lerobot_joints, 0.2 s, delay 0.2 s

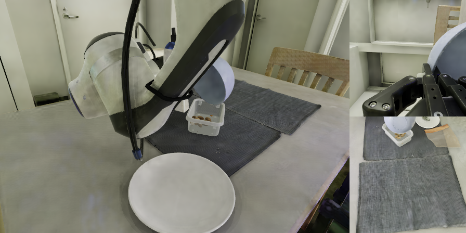R joints 48 64 -21 -78 -52 69 46, 566 69 202, -7 -99 15, -1 -15 -99, 5. Camera 192 511 323, 66 -59 -47, -65 -76 5
{"j1.pos": 48.1, "j2.pos": 63.5, "j3.pos": -21.1, "j4.pos": -77.9, "j5.pos": -52.2, "j6.pos": 69.1, "j7.pos": 45.9, "grip.pos": 6}

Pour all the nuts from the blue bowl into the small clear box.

{"j1.pos": 42.9, "j2.pos": 37.1, "j3.pos": -20.6, "j4.pos": -105.1, "j5.pos": -49.4, "j6.pos": 90.7, "j7.pos": 50.4, "grip.pos": 0}
